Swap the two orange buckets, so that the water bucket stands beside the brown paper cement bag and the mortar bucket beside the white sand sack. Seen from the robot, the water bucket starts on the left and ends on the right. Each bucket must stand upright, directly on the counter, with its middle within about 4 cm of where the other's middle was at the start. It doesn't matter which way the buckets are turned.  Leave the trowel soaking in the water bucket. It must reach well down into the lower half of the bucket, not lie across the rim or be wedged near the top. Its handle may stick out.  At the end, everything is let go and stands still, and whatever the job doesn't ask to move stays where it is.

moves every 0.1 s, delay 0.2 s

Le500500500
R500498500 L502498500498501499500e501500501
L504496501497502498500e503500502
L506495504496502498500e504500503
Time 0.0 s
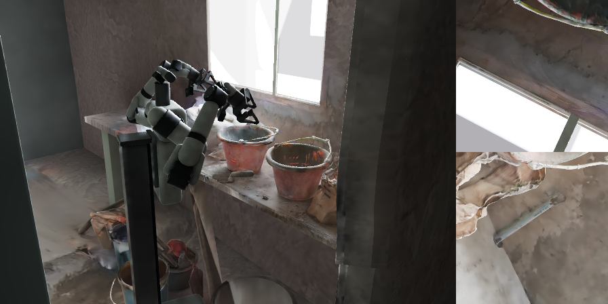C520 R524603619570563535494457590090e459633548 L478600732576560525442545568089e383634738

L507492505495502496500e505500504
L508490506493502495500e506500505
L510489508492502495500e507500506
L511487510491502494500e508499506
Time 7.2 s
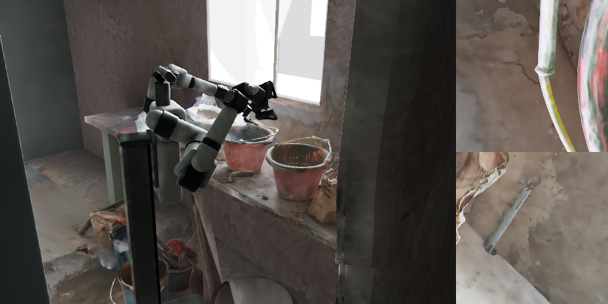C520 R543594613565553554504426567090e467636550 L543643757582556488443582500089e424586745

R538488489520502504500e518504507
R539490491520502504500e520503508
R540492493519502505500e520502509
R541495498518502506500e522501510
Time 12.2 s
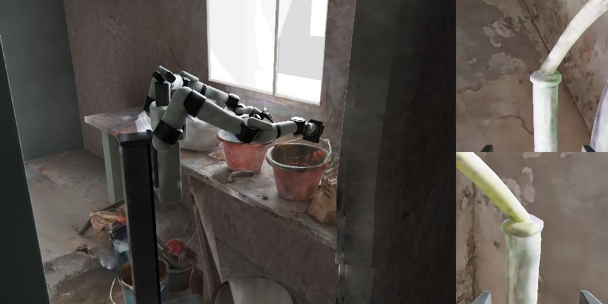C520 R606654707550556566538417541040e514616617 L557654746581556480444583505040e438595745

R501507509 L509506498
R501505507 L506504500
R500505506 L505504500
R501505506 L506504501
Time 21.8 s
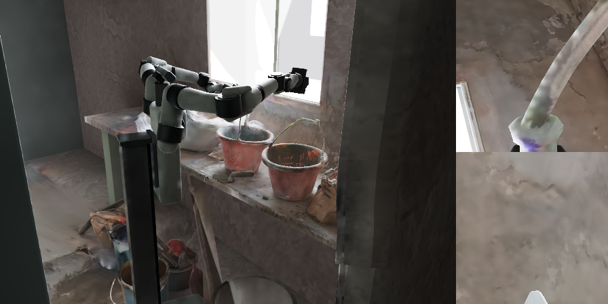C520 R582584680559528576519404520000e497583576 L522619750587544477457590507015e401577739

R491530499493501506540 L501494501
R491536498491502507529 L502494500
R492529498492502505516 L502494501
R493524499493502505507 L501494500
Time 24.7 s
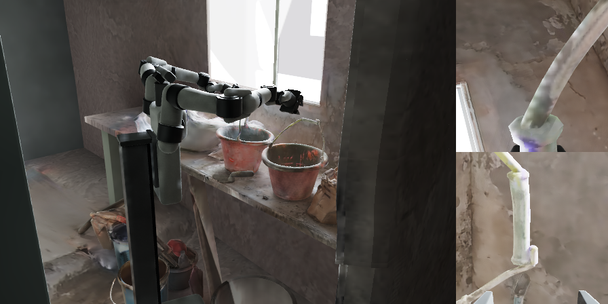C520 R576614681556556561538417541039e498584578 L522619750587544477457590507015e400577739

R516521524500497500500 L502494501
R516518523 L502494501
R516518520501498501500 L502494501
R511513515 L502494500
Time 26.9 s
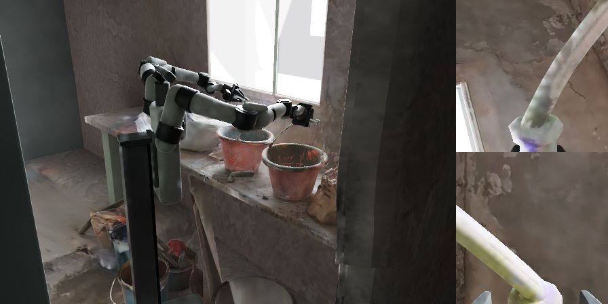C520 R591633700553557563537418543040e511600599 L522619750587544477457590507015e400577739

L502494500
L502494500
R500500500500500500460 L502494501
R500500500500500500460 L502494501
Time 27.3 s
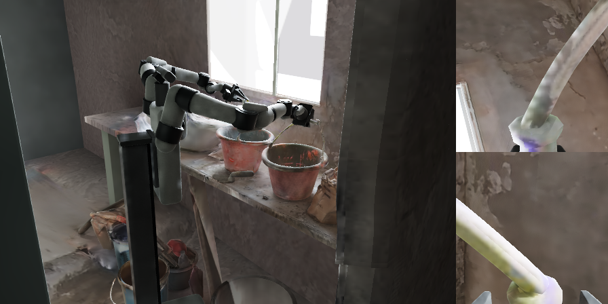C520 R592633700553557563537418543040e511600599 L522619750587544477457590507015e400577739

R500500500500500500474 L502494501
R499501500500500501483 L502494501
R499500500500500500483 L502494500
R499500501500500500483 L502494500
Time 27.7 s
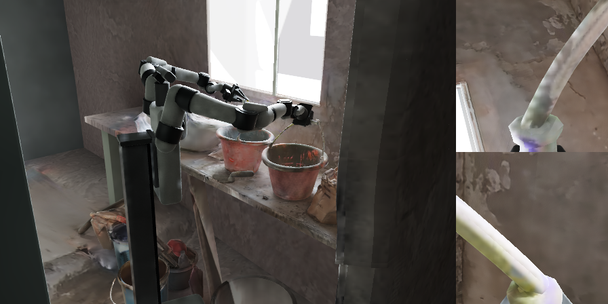C520 R592633700553556563536417543017e511600598 L522619750587544477457590507015e400577739

R496496496502500499490 L502494501
R493492491504500497490 L502494501
R485486484505500497490 L502494501
R481483477504500497490 L502494500
R484487481503499498490 L502494500
R484490480502500498490 L502494501
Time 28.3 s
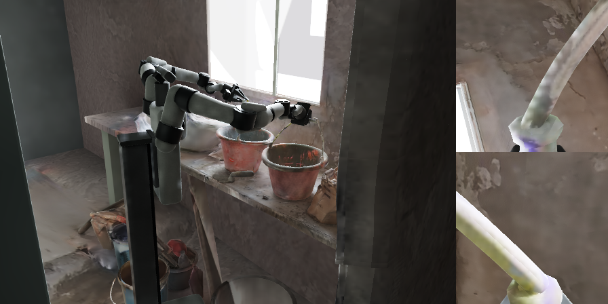C520 R588628694555551566533414539017e508597591 L522619750587544477457590507015e400577739

R484489478503500497490 L502494501
R482490478 L502494501
R490492487 L502494501
R491495489502500498490 L502494500
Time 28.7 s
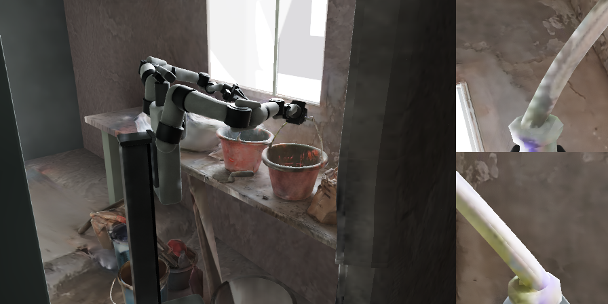C520 R582625687556548567531412537015e504593583 L522619750587544477457590507015e400577739

R491495489503500497490 L502494500
R491495489503500497490 L502494501
R496493495503500498490 L502494501
R498490499503500498490 L502494501
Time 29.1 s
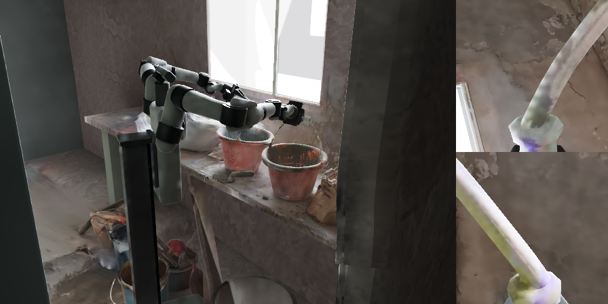C520 R578623682557545569529411534014e501591577 L522619750587544477457590507015e400577739

R499490500502500498490 L502494500
R499488500503500497490 L502494501
R499485501503500496490 L502494501
R500483501504500496490 L502494501
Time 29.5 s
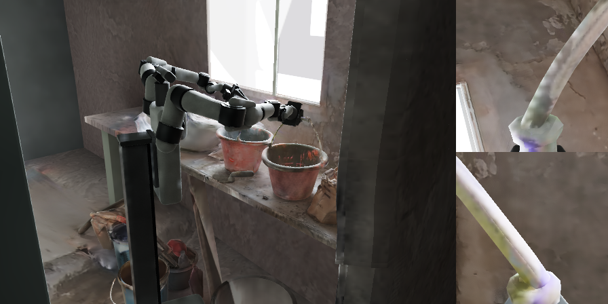C520 R578623681557544569529410533014e500591576 L522619750587544477457590507015e400577739

R500483502503500496490 L502494500
R500483503503500496490 L502494500
R499483504503499496490 L502494501
R499483504503499496490 L502494501
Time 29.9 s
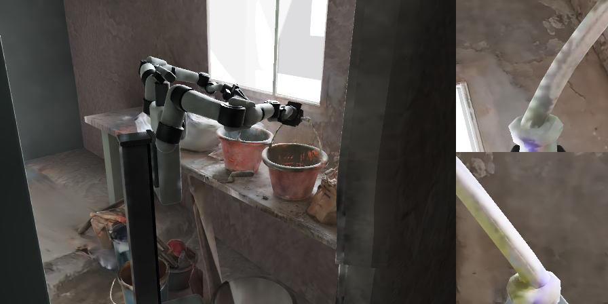C520 R578623680558543569529410532014e499591576 L522619750587544477457590507015e400577739

R500484504502499496490 L502494501
R500483503502500496490 L502494501
R500484503502500497490 L502494501
R500484504502499497490 L502494500
R500485504502499497490 L502494500
R500485503502499497490 L502494501
R501482502502500497490 L502494501
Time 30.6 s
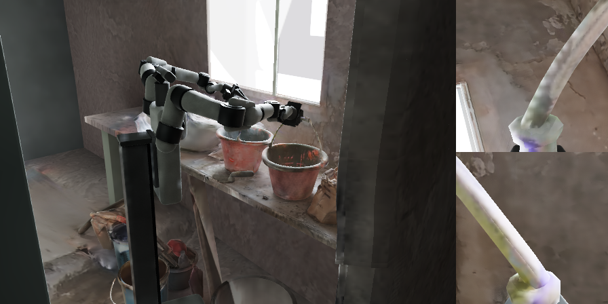C520 R578623680558543569529410532014e499591575 L522619750587544477457590507015e400577739

R501480502502500497490 L502494500
R501475501501500496490 L502494500
R503469499501500496490 L502494501
R506461495501501496490 L502494501
R507454493501502495490 L502494500
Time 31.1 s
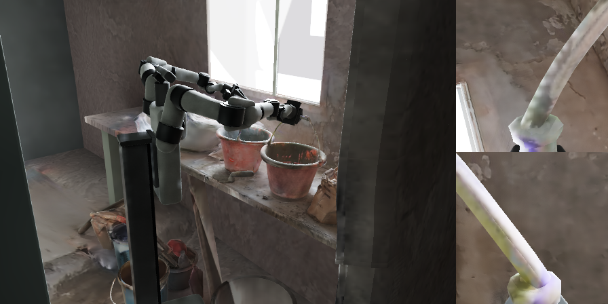C520 R577621681557543570530410531014e499590575 L522619750587544477457590507015e400577739

R508449492501503494490 L502490500
R508446492501503495490 L503486500
R507458493501502496490 L503486500
R507459492501503496490 L504480499502499497490
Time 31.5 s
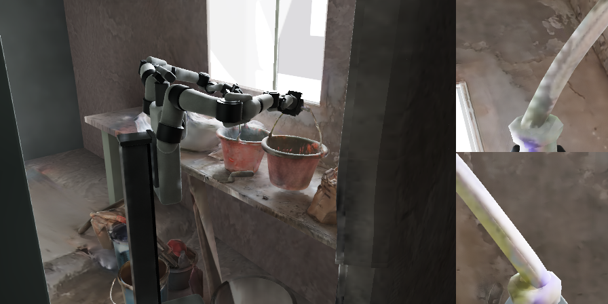C520 R577609680558542570529409530014e497586575 L522619750587544477456590507015e400577739

R509459488501503496490 L504476498502499497490
R510457486501504496490 L504475498502499497490
R513443481501505494490 L506467497502499497490
R514435477501505494490 L507462497502498497490
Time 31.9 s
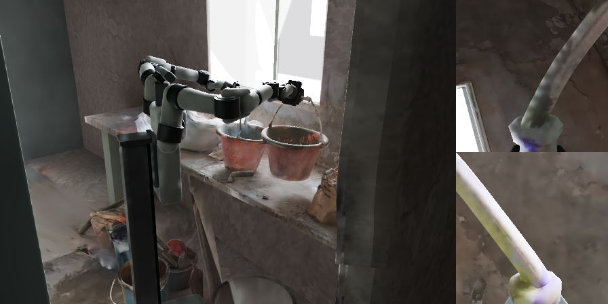C520 R577599679558541570529409529014e495583575 L522615748587544477456590507015e400576738

R515434471502506495490 L511457491502498497490
R516437468502506494490 L514455487502497496490
R518446463502507495490 L519455480502497496490
R519453458502507496490 L522456475502497497490
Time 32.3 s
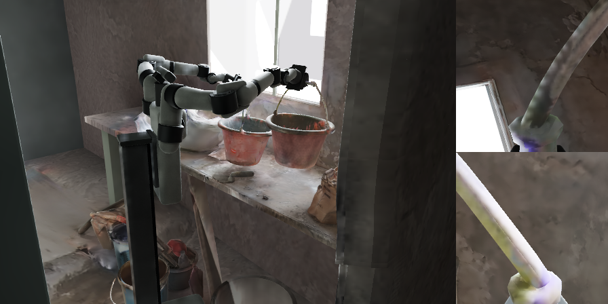C520 R581581673562539568528408527014e493579574 L525605746588544480456590507015e399574737

R520461455502507497490 L523464473502498497490
R518465456501507496490 L522471473502498497490
R516468461501506496490 L519478479502497498490
R515470461501506496490 L519482481503497499490
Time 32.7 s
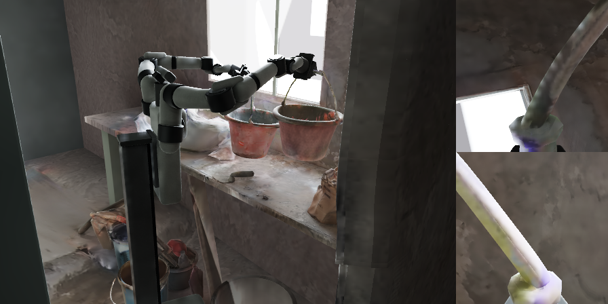C520 R588568660567538564528407525014e490576572 L534591735589542484458591504015e403571736

R515470460502506496490 L521482481504496498490
R515473457502506496490 L523481479504496497490
R517476454502507496490 L524482475503497497490
R518479453502507497490 L525484472503497496490
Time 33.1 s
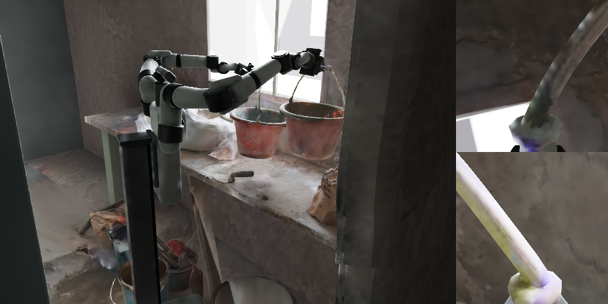C520 R592562649570536562527407523014e489576571 L541589727589544490456590502015e409569735

R517480453501507497490 L526486470503497496490
R511482467501505497490 L518486483503498496490
R508481471502504497490 L518484485504498496490
R507479472502503497490 L522482486504495495490
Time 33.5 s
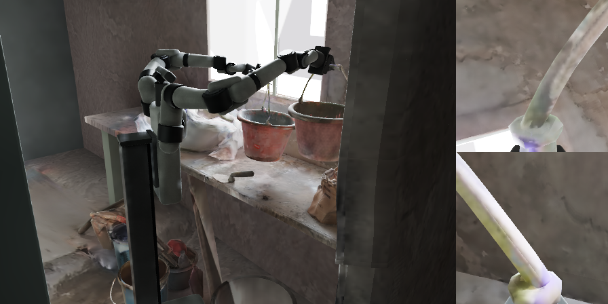C520 R598561637574536558528407522014e488576570 L549590716589545491455589500015e418567734

R509478467502504497490 L528481482504494494490
R507480473502505497490 L519480487504498494490
R506482475502504497490 L519481483504499494490
R506483476502503497490 L523483484504496494490
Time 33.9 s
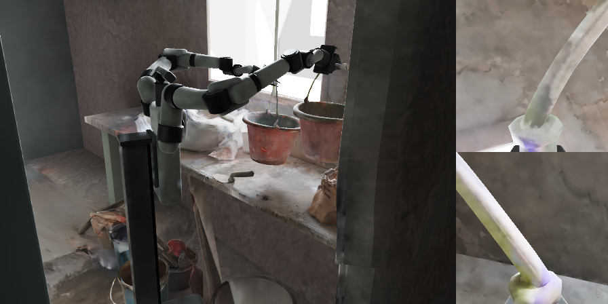C520 R602558628576535555528406521014e489577570 L556590707589546495454589498015e428566732

R506481474502503497490 L528485482504494494490
R507479472502504497490 L528488479504496494490
R505480474502504497490 L528490477504497494490
R503482480502503497490 L525491482504497494490
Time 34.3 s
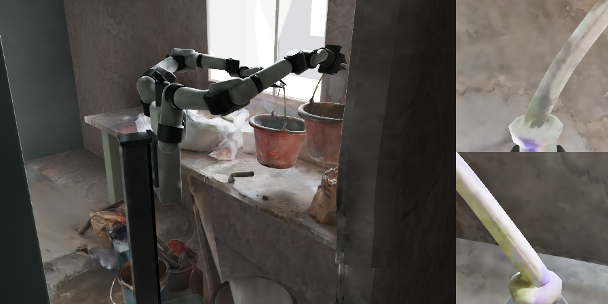C520 R605558622577534554528406520014e489577570 L563591699589546500454589497015e437566728

R502484485502502497490 L523497486503497494490
R500484489502501498490 L524501488503496494490
R499483490502501497490 L522500493504496493490
R498483492502501497490 L521502491504497493490
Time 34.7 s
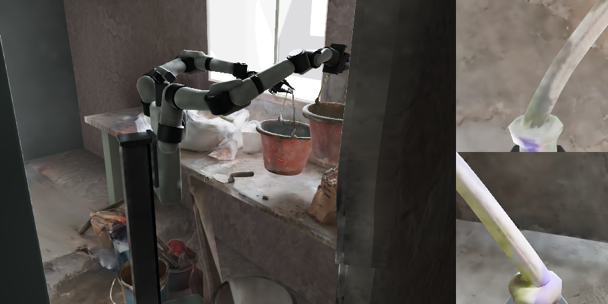C520 R608557615579534551528406519014e490577570 L571597688588547502454588495015e450569722

R498483493502501497490 L522505490505497493490
R497483494502501497490 L521510492505497494490
R497484495502501497490 L518512494505498494490
R497484493502501497490 L514516498505499494490
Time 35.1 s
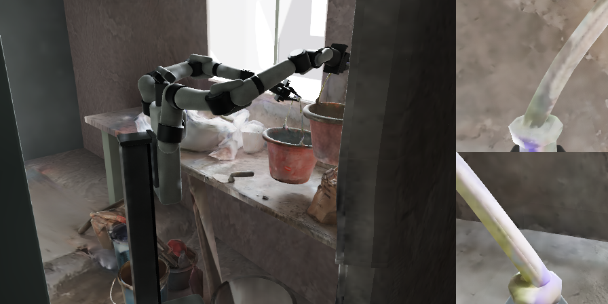C520 R608556615579534551528406519014e491577570 L577604681589546505454589494015e459573718

R497484493502501497490 L513519501505499494490
R497485494502501497490 L510512506505499494490
R497488496 L508504508505499494490
R498491497 L507496508505499493490
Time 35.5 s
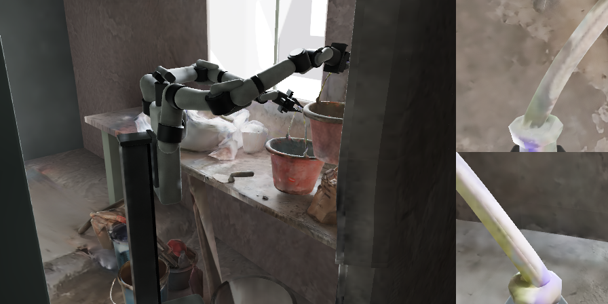C520 R608555615579533552527406518014e490577570 L579616678588547505453588493015e464578717

R499495499 L508493506505500492490
L507494503505501493490
L506499504505500494490
L506504504505500495490
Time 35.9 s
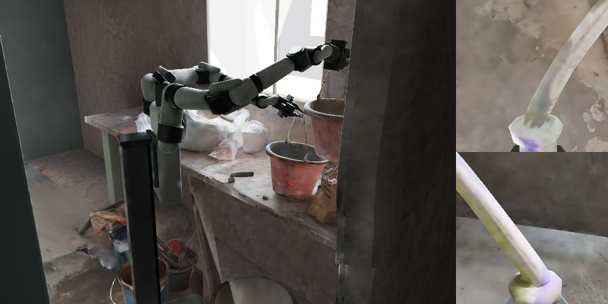C520 R607552614580531551526405517014e490577570 L580618679589546506455589493015e465581717

L505509504505500496490
L503513506504500498490
L502517508504500500490
L501520508504500502490
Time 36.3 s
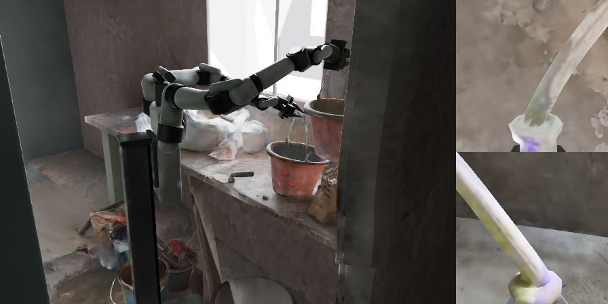C520 R607552614580531551526405517014e490577570 L580619678590543505458590493015e466582717

L501522508504500502490
L500523509504500503490
L501521509504500502490
L500523511504499503490
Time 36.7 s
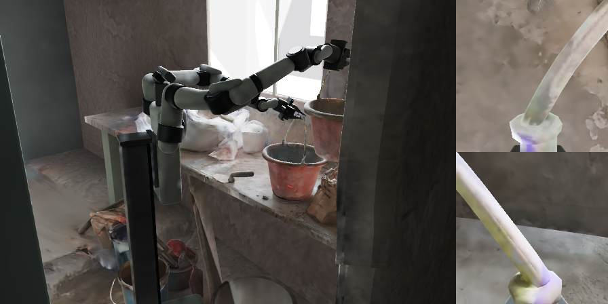C520 R607552614580531551526405517014e490577570 L580620677590544505457590493015e466583717

L500525512504499504490
L499528512504499504490
L499531512504499505490
L498530513504498505490
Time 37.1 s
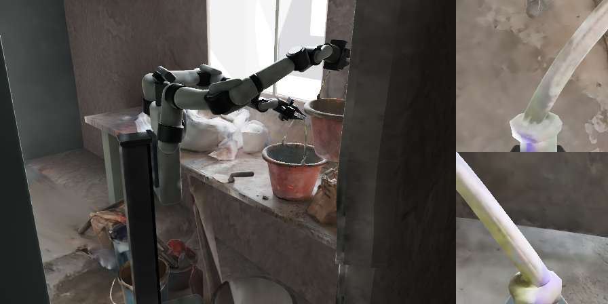C520 R607552614580531551526405517014e490577570 L580621676590544504457590493015e467583717

L498530514504498505490
L498529515504498505490
L498529515504498505490
L498529515504498505490
L498529515504498505490
L498526514504498505490
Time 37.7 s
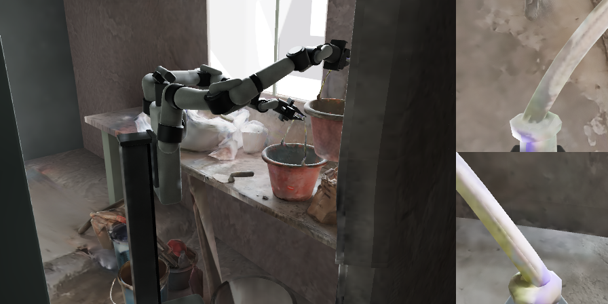C520 R607552614580531551526405517014e490577570 L581621676590543503457590493015e467583717

L498526515504498505490
L498526515503498505490
L498526516503498505490
L498526515503498505490
L507524515503498503509
L516523515503498500500
L527526515502498498500
L533526511502499496500
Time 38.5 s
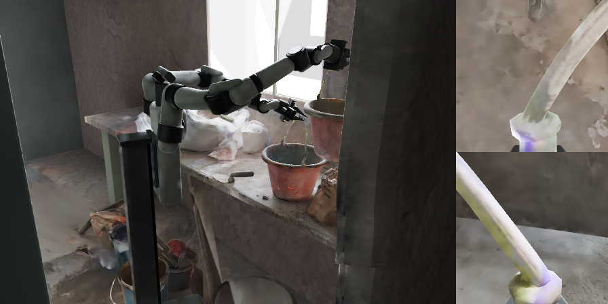C520 R607552614580531551526405517014e490577570 L584622677591541504459591494015e469586715

L520524508
L520523506502499497500
L528525506502499495500
L522523505503500496500
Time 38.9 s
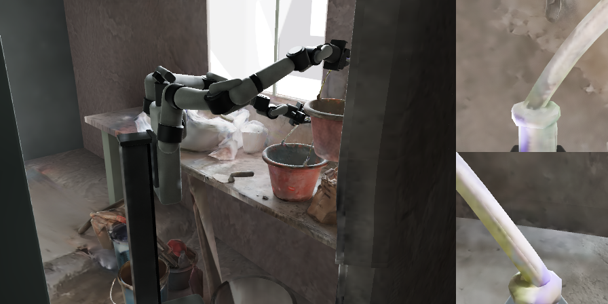C520 R607552614580531551526405517014e490577570 L594626679593535505465593492015e474593711

L518520500503501496500
L519519499503501495500
L519522499502501495500
L510521495502502498500
